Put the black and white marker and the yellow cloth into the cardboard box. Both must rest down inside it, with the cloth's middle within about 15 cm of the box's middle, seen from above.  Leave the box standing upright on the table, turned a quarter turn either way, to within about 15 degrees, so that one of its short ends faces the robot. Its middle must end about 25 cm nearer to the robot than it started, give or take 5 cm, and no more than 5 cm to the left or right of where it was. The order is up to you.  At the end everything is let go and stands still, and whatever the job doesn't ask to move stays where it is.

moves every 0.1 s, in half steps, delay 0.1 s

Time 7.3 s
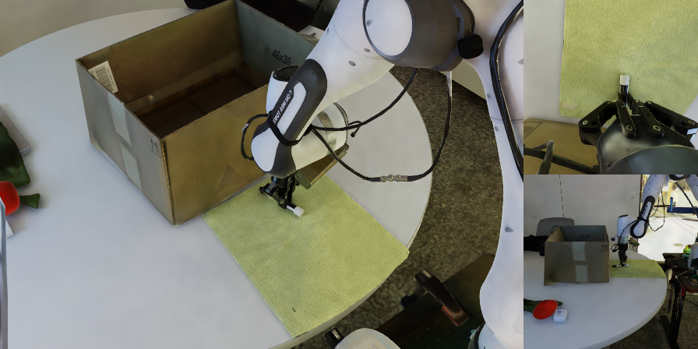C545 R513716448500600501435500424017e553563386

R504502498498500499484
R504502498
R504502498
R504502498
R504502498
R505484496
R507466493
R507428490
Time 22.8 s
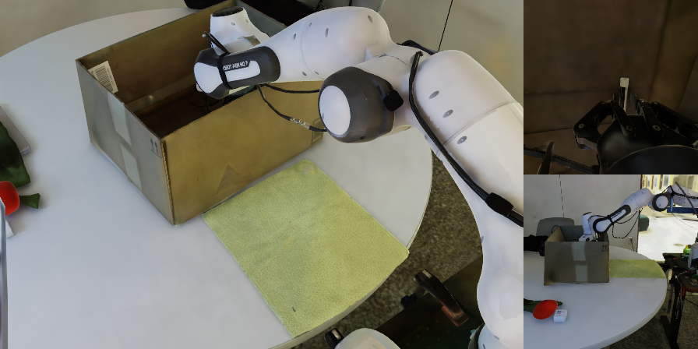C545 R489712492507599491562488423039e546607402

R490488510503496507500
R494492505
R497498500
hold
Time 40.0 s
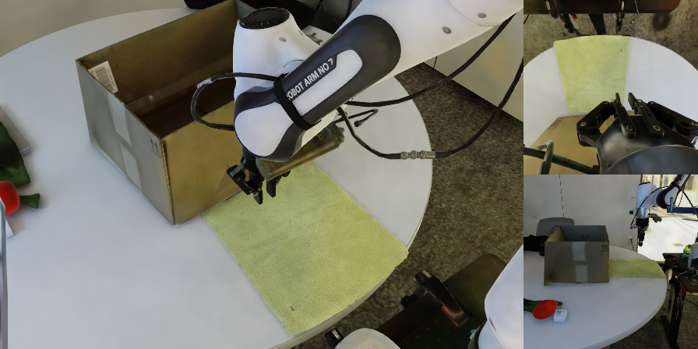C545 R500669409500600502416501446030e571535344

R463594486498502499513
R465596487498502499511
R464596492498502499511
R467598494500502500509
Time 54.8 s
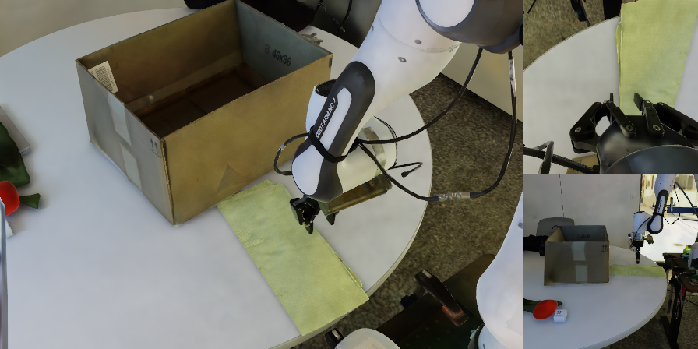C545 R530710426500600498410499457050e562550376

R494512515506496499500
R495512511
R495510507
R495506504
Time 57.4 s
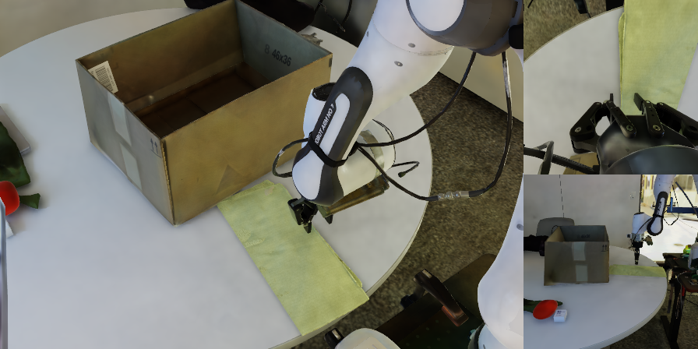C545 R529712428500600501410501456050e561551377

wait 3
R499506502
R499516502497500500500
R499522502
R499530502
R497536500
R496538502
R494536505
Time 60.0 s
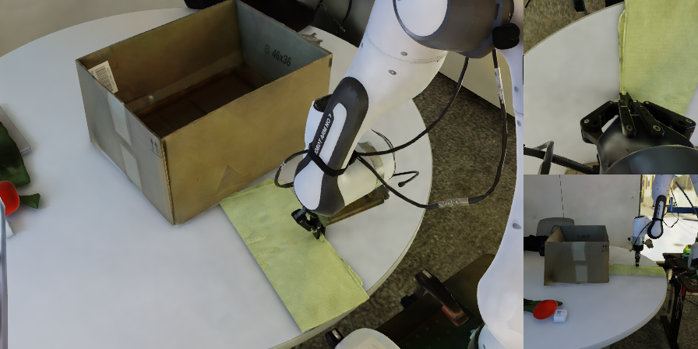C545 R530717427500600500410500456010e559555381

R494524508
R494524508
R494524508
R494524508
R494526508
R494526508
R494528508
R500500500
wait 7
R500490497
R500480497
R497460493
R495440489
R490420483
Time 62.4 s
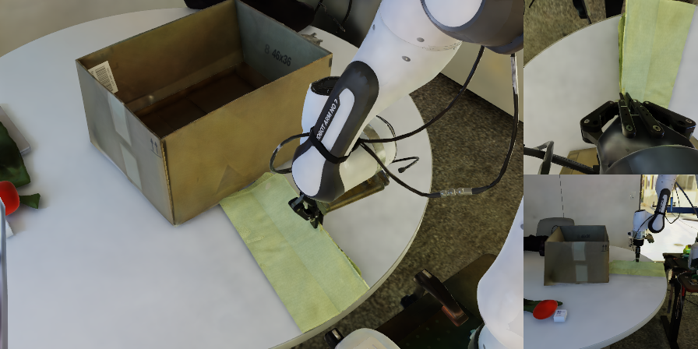C545 R528706426500600501411500454009e563547372

R472402456
R472408453497506500491
R469414451497506500491
R472426453497506500491
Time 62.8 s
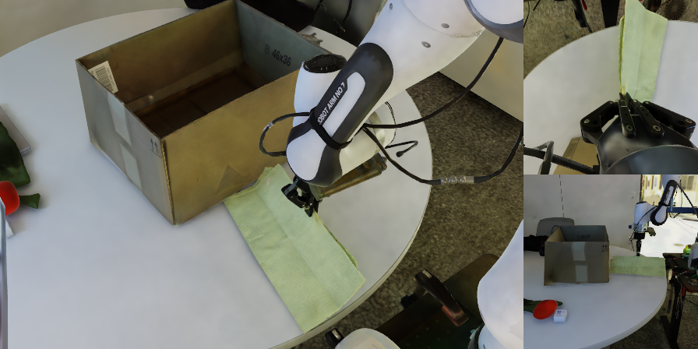C545 R524693423500600501411501454009e567541362

R476438458
R484458467
R490474473494504501491
R493484478494504501491
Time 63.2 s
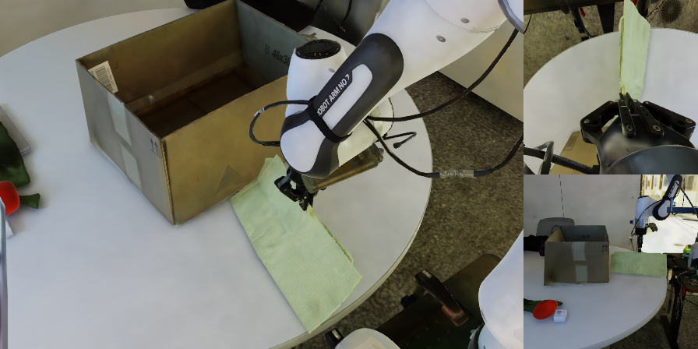C545 R521685419501600502411502454009e570537354

R494490481494504501491
R494492481
R493492483
R493492485
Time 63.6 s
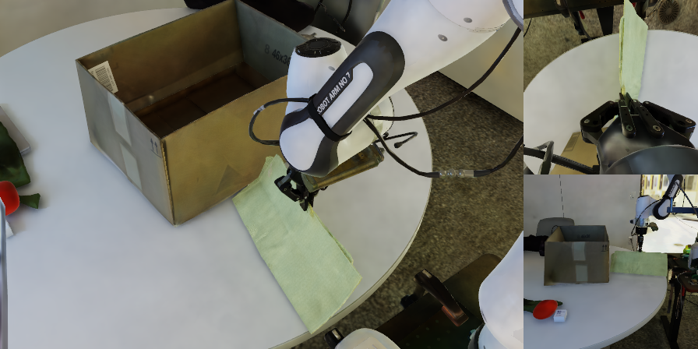C545 R521685418501600501411501455009e571537353

R495492489
R499494494
hold
hold
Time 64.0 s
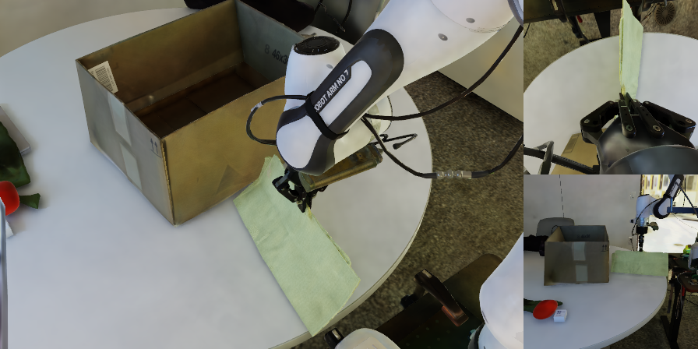C545 R520684417500600500410500456009e571537352

hold
hold
hold
hold
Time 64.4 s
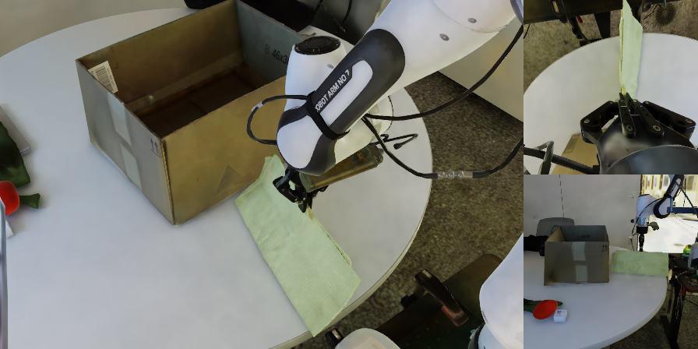C545 R520683416500600500410500456009e571537352

hold
hold
hold
hold
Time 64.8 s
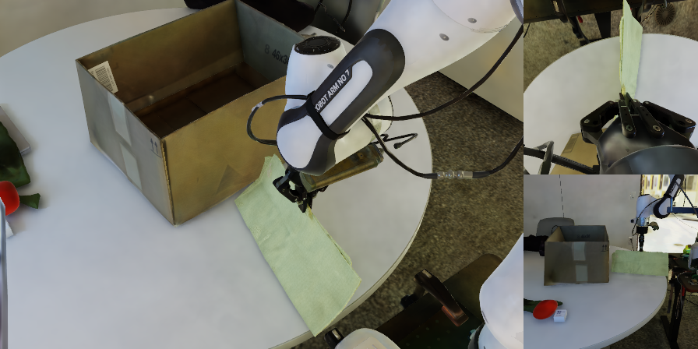C545 R520683417500600500410500456009e571536351

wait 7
R496488499
R492476497
R487450494500502500491
R483426490500504500491
R476396488500508500491
R473374486500510500491
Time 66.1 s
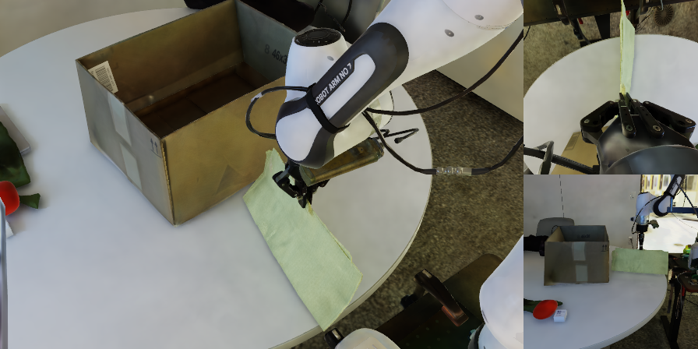C545 R519679417500600499410500457009e573536348

R474354484501516498491
R474344484503520500491
R476338488503526500491
R481338492503530500491
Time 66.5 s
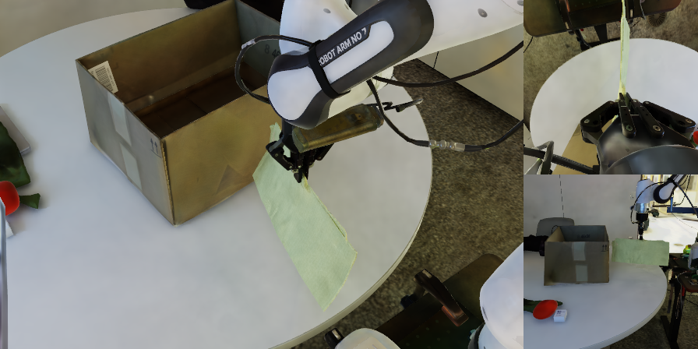C545 R517660416500600499408500461009e579533337

R485338497501532498491
R486342500501534498491
R488344504501536498491
R488344506501536498491
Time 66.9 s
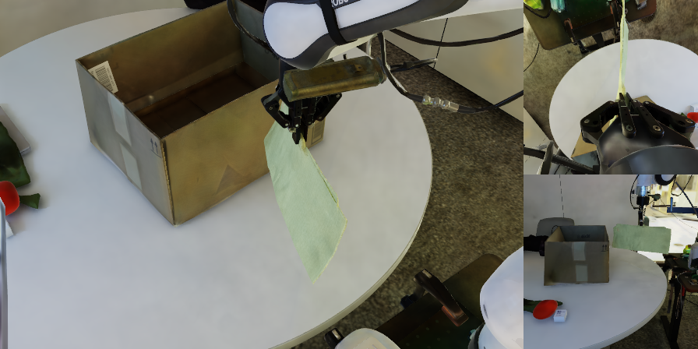C545 R515637416499600500404500473009e585533327

R488346514501538498491
R487346518500538500491
R484348530502540501491
R479352537502542501491
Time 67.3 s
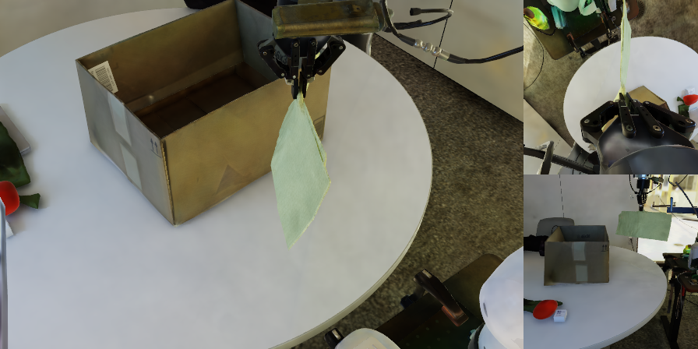C545 R513612418499600501401499490009e588533323

R471356551505544503491
R465362561505546503491
R455374578507548507491
R447384592507548507491
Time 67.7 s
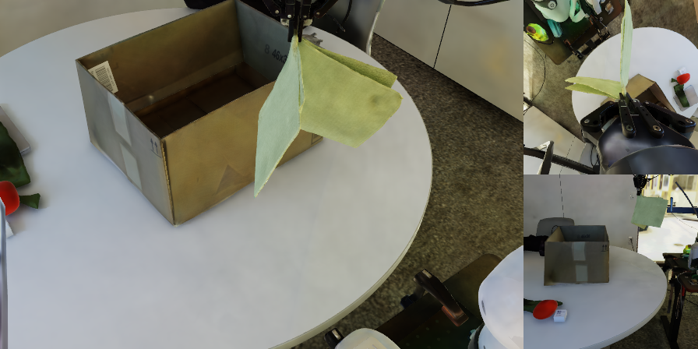C545 R511593423495600506400495505009e587533325

R438400608510548510491
R432412621512550511491
R435434620512544511491
R439450618512540511491
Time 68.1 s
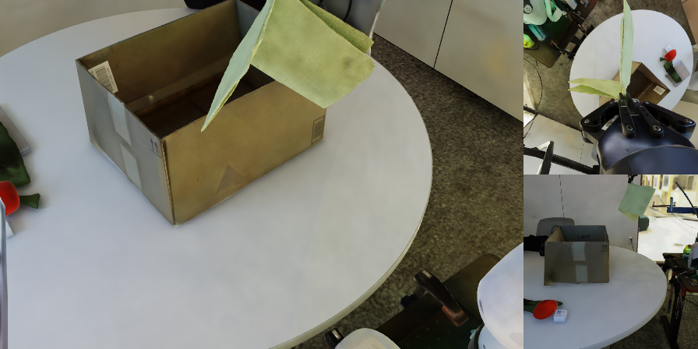C545 R503577435489599512404486525009e582533333

R441462615514536512491
R441472615515534513491
R442478613515534513491
R442482613517532514491
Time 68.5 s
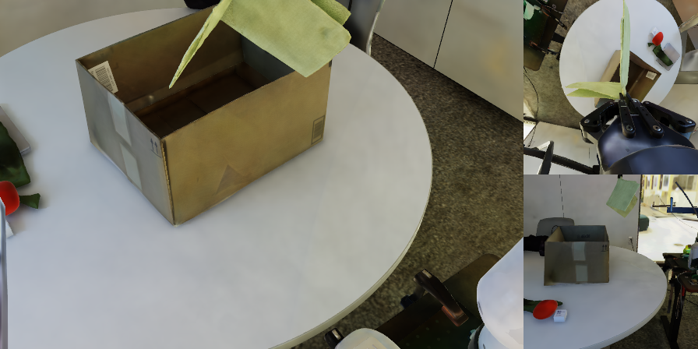C545 R496572449483597519410477537009e577534342

R442488613517532514491
R439492614517530514491
R440496612517530514491
R439496614517528517491
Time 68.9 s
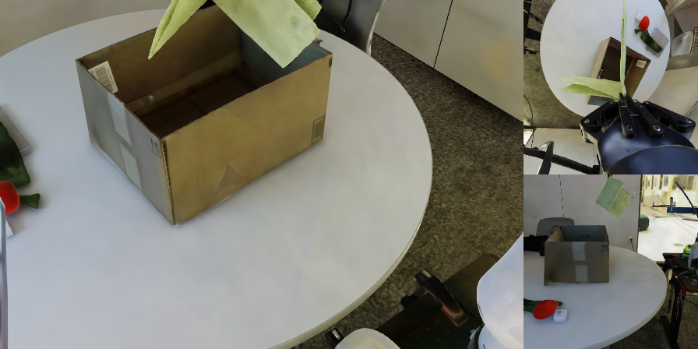C545 R489570462478594527417467545009e573536350

R438496613516528519491
R437496610516528519491
R439498611513528519491
R439498611513526519491
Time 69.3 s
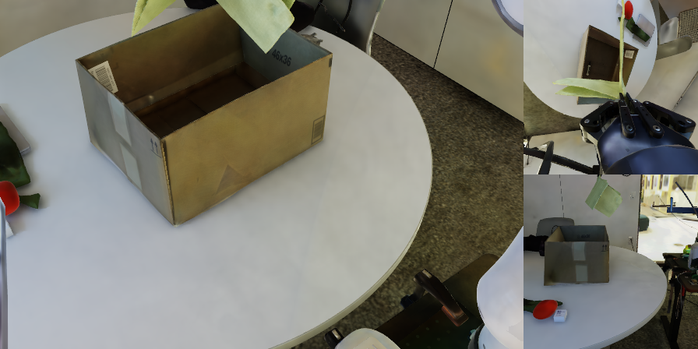C545 R482570476472589536425456550009e569539357

R437500610515526520491
R437512610513526519491
R439524607512524518491
R439532604509524519491
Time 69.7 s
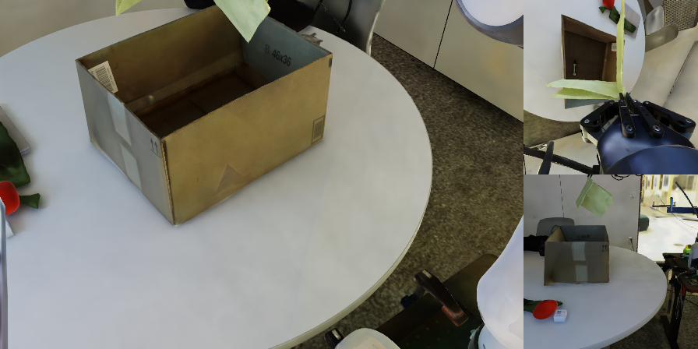C545 R475571489467584543435447554009e565543365

R443548592505522513491
R448562581503520510491
R450572570501518506491
R459582554499514502491
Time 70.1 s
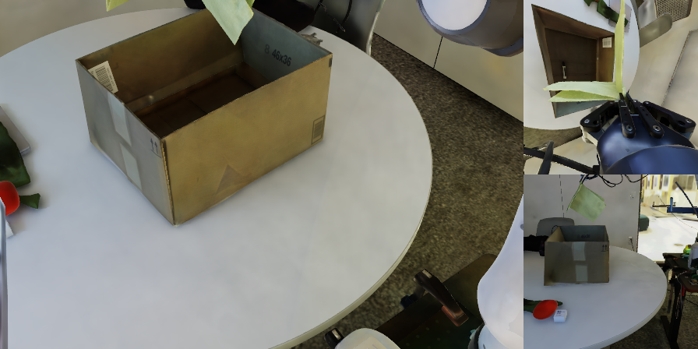C545 R470579500465582546442443558009e560549373

R466588542496512499491
R471590534495510497491
R477592525496510495491
R479592522495510494491
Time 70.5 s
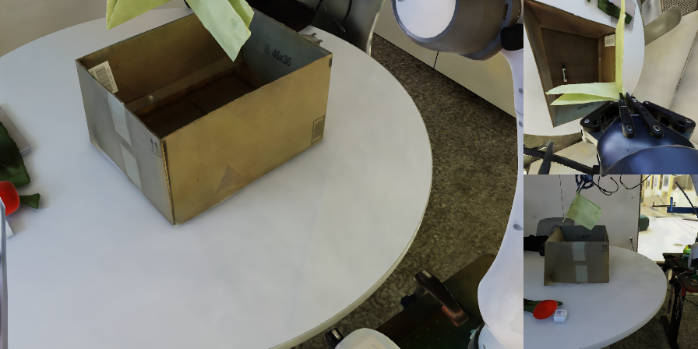C545 R467593504467584543443446562009e557554379

R480594518495510494491
R481596516493508493491
R484598516494508491491
R484600516494508491491
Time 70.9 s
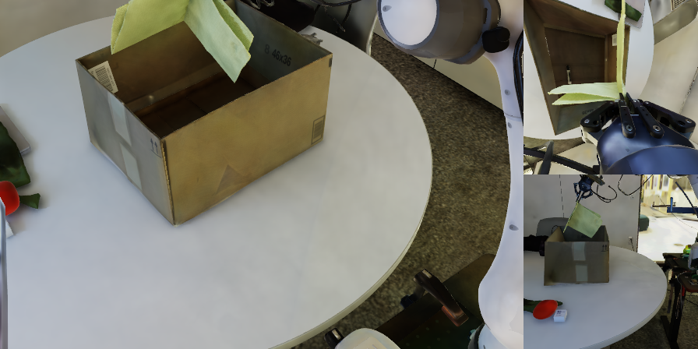C545 R466607505470588538441452565009e555558382

R485600514494508491491
R485600514494508491491
R485600514494508491491
R484600516494508491491
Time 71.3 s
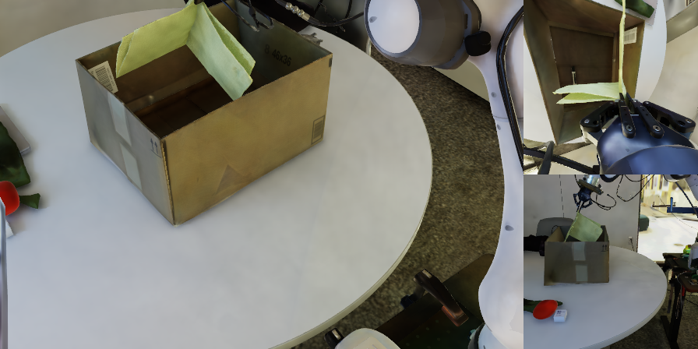C545 R466622505474591533440458568009e553563385

R484600516497508490491
R485600514497508490491
R485602514497508490491
R485602514499508492491
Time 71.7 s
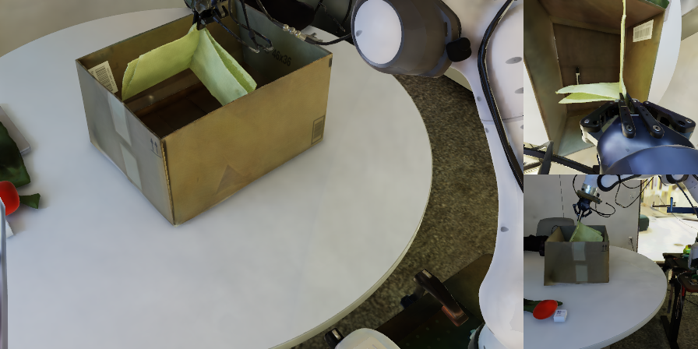C545 R466639505477594527438465570009e550569389

R486602517499508492491
R486602517500508493491
R486602517500508493491
R484602516502508494491
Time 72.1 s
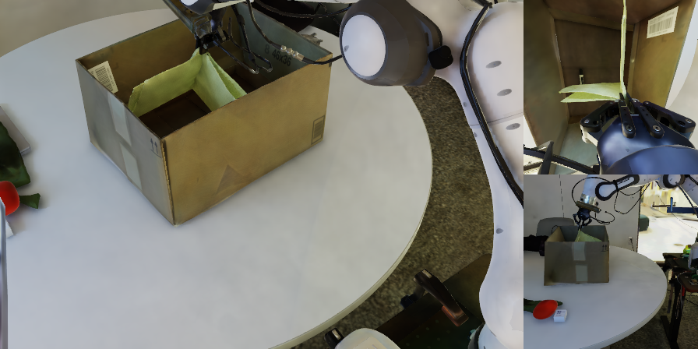C545 R466652505480595523437469571009e548574392

R486602512502508494491
R489602512500506493491
R491604509500506493491
R505598496494506488491
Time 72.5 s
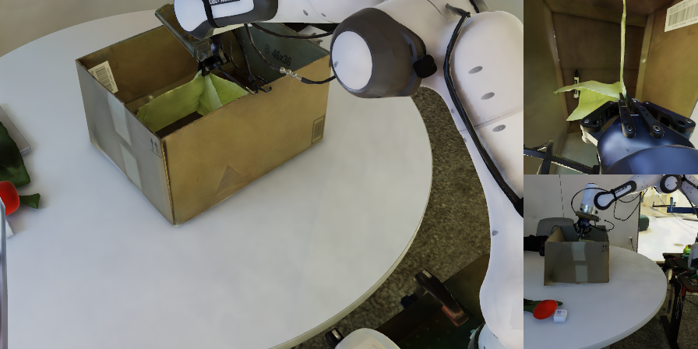C545 R467666504482596520437473573009e546581395

R520592482489506485491
R530584472485506480491
R546586456478506475491
R558600446475506473491
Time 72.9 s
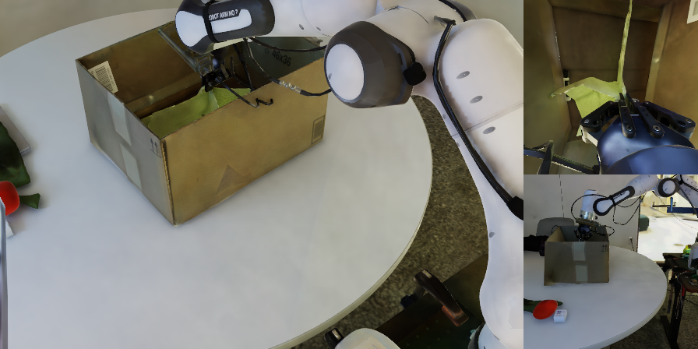C545 R468675503485598516436478574009e545586396

R566610441474504472491
R561624448477504474491
R554630455480504476491
R545628461484504481491
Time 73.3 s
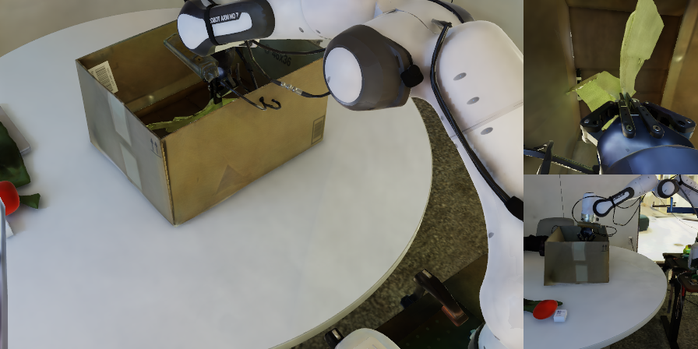C545 R473681498492599508435489575009e545587397

R541626463485504482491
R535612464487504484491
R530608465489502485491
R527606462488502486491
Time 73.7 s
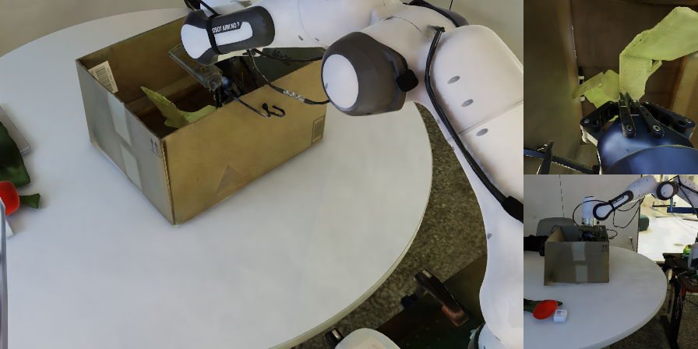C545 R476687498494600506436492576009e545590398

R527610462488502486491
R527614462488502486491
R528616461488502486491
R528620461488502486491
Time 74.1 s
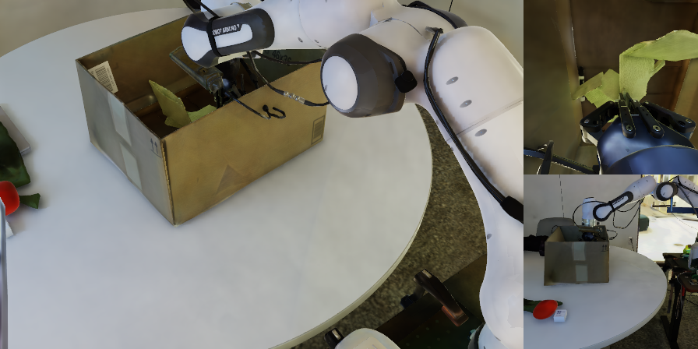C545 R476688498494600505436492576009e545590398

R528622461488502486491
R528620461488502486491
R528616461488502486491
R525614461488502486491
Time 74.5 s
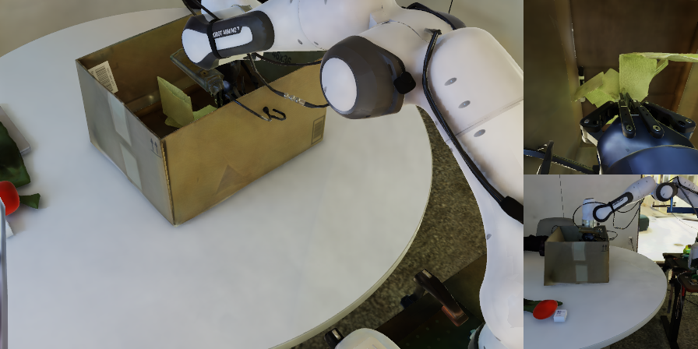C545 R477689498495600505436493576009e545591398

R525614461488502486491
R525612461488502486491
R525612461489502487491
R525612461489502487491
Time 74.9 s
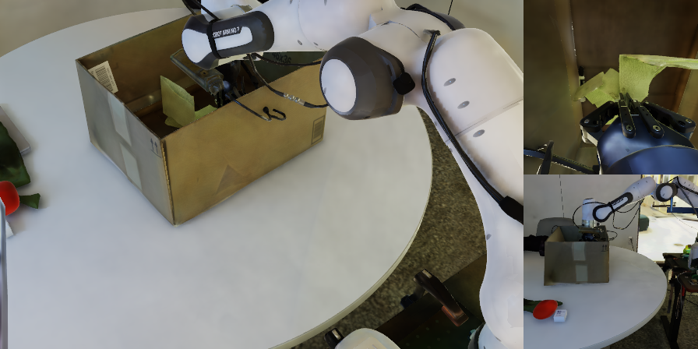C545 R477690498495600505436493576009e544592398

R525612461489502487491
R525612461489502487491
R525612461489502487491
R525612461489502487491
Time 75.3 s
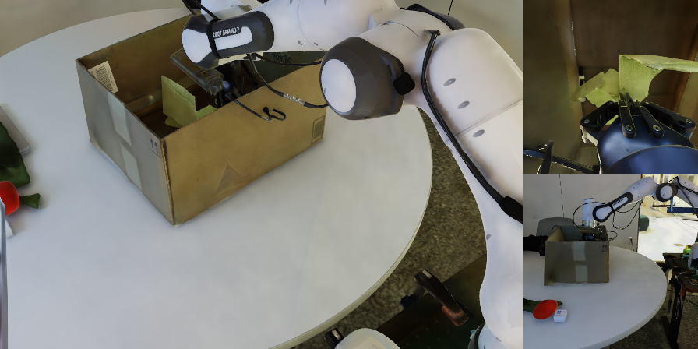C545 R477690498495600505436493576009e544592398

R525612461489502487491
R525612461489502487491
R525612461489502487491
R525612461489502487491
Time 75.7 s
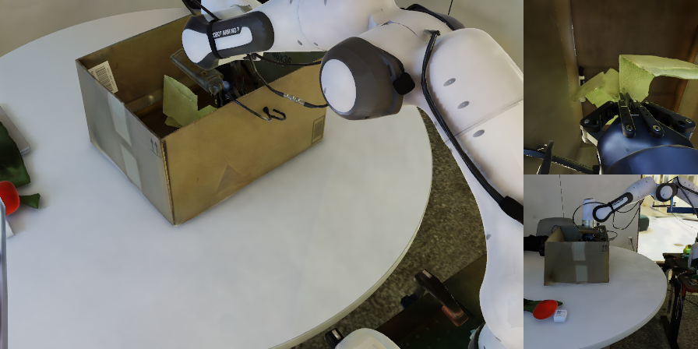C545 R477690498495600505436493576009e544592398

R525612461489502487491
R525612461489502487491
R525612461489502487491
R525612461489502487491
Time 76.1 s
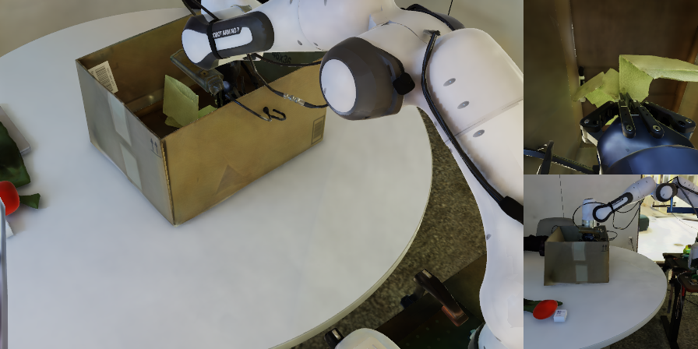C545 R477690498495600504436493576009e544592398

R525610461489502487491
R525610461489502487491
R525610461489502487491
R523608460489502487491
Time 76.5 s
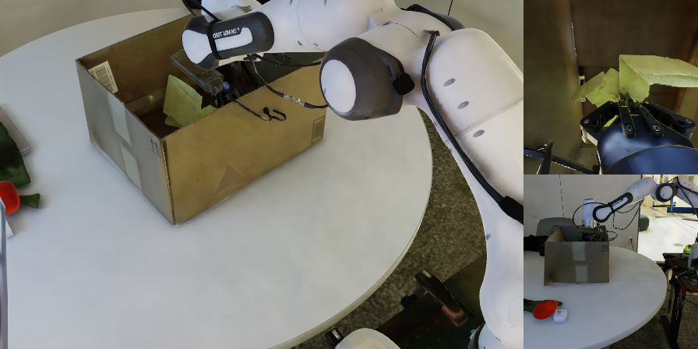C545 R477690497495600504436494576009e544592398

R522608462489502487491
R522606462489502487491
R522604462489502487491
R522604462489502487491
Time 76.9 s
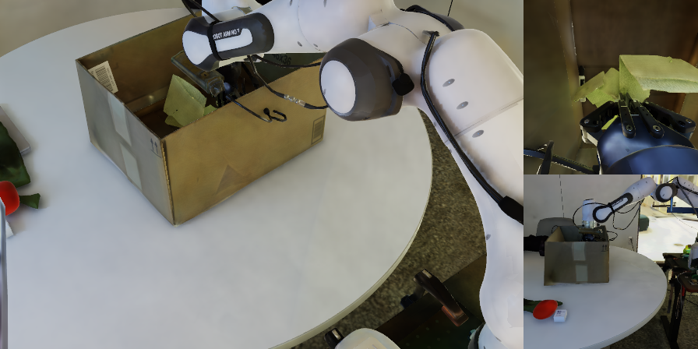C545 R477691497495600504436494576009e544592398

R520602461489502487491
R520602461489502487491
R520602461489502487491
R520602461489502487491
R520602461489502487491
R518568468489502487491
R513534475489502487491
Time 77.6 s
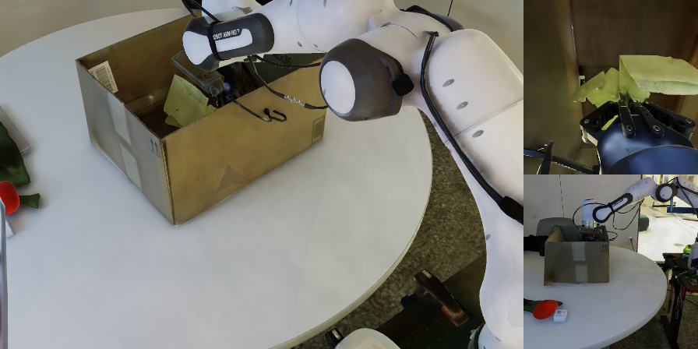C545 R477691498495600504436494576010e544592399

R509512480489502487491
R507498483491502489491
R507516480493502490537
R508534479493502490537
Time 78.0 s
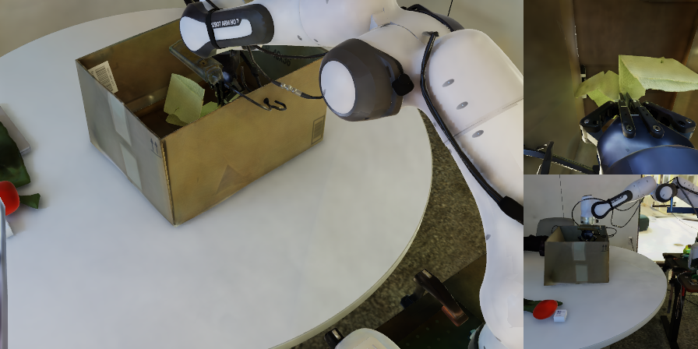C545 R477684499496600503436495577010e544592399

R508548474493502490536
R510552475493502490526
R509550477493502490517
R508546479494502491507
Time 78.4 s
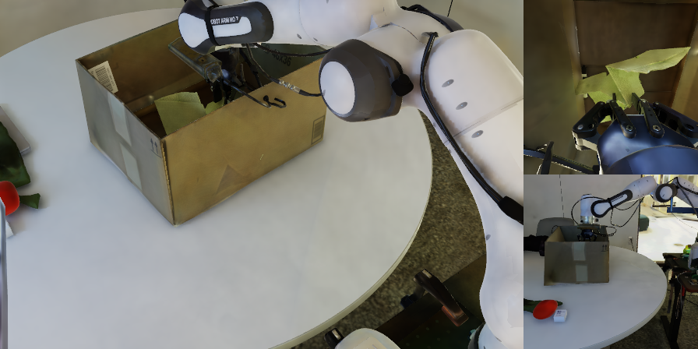C545 R477684498497600502436496577043e544592399

R507542480494502491500
R507538483496502492500
R507536483496502492500
R506536485496502492500
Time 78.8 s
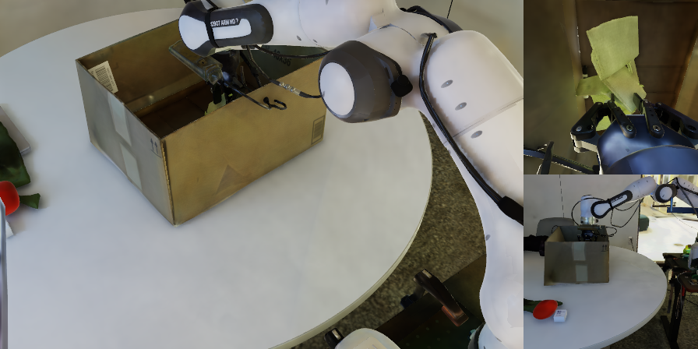C545 R477685498497600502436497577046e544593399

R506536485496502492500
R506536485496502492500
R506536485496502492500
R504510481497502493500
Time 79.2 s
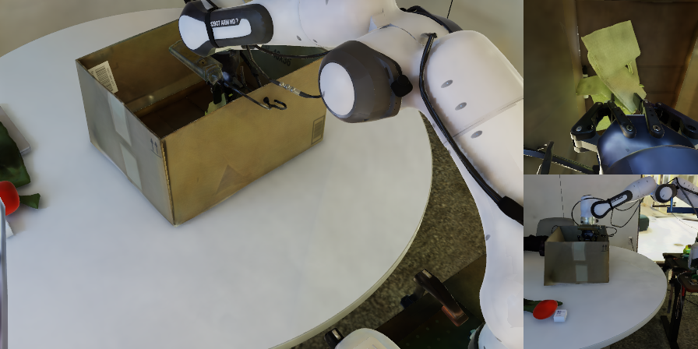C545 R477685498497600501436497577046e544593399

R502486480
R498444474502502497505
R496406470504502498505
R497376463506502499507
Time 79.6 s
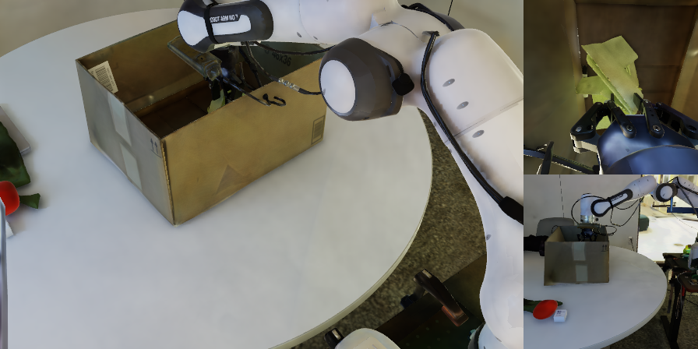C545 R476681498496600503435496576049e544590398

R498360457506502499500
R503356441504504498507
R509360428502504497500
R517392409498506496507
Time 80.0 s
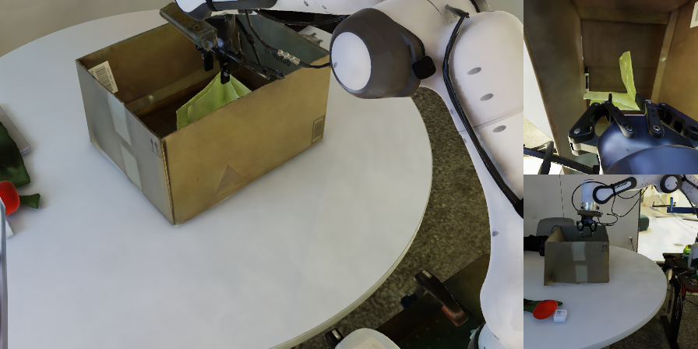C545 R474657496494599508434490575059e547576392

R525422395496506495500
R531450387495508494500
R535478381491508491500
R537496382491508491500
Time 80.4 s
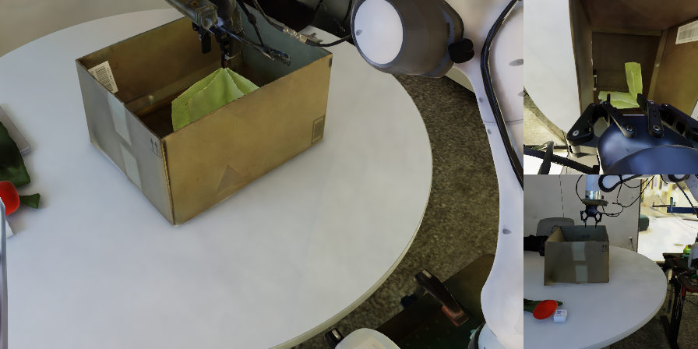C545 R476645486494600507434491574062e550564385

R537508389493508493500
R531510404495508494500
R525512420496508495500
R518510432498508496500
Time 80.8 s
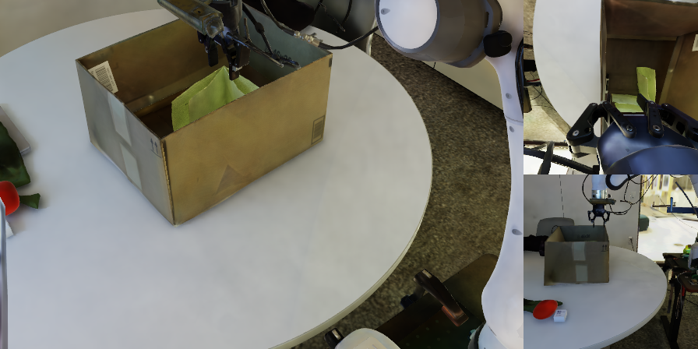C545 R481645473498600502433498575062e554556378

R513510443500508497500
R510510451501508498500
R507508459500508500500
R505506462500508500500
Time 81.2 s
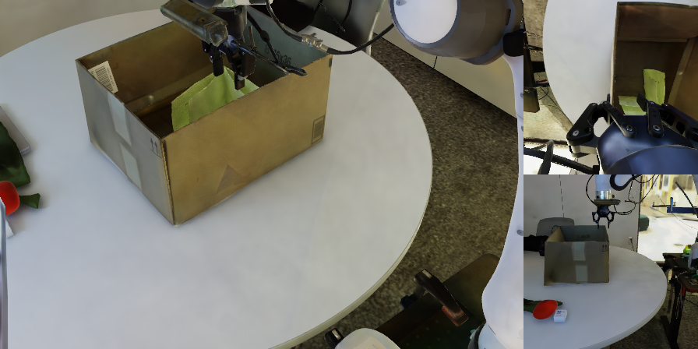C545 R484646466500600500433501575062e556552374

R503506465502508501500
R501506467503508500500
R500506468503508500500
R498504474503508500500
